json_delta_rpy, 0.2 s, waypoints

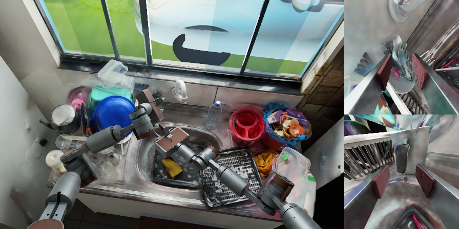R 614 206 65, 61 76 -22, 75 -64 -15, 43. L 694 216 177, 65 -10 -75, -65 -59 -48, 31. Camera -7 43 1299, 50 7 -86, 14 -99 0

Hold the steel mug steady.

{"right": {"position": {"x": 9.7, "y": 13.7, "z": 2.8}, "rotation": {"roll": 0.1, "pitch": 0.0, "yaw": 0.0}, "grip": 0.52}}
